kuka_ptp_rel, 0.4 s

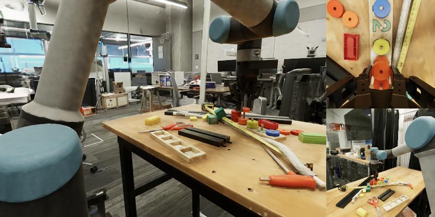R joints -191 -70 90 -110 -90 99, 627 17 81, -1 0 -100, -94 34 1, 33. Camera -15 -306 218, 62 76 -21, 77 -64 -2

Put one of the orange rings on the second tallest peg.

PTP_REL {A1 -0.06, A2 0.06, A3 0.50, A4 -0.54, A5 0.00, A6 -0.06}
GRIP(0.3)
